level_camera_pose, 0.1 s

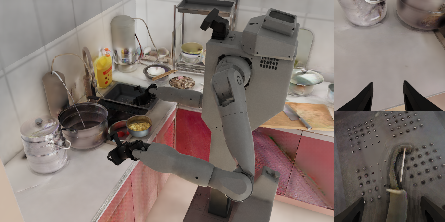R -204 1285 1954, -57 75 34, 64 14 75, 70. L -256 1061 1186, -65 58 48, 60 1 80, 37. Camera 1434, 0 56 83, 100 0 0
R449821738443575534564514575070 L436765546435558548560501580037

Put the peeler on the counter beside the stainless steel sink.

R449823740444575534565514575030 L436765546435558548560501580038
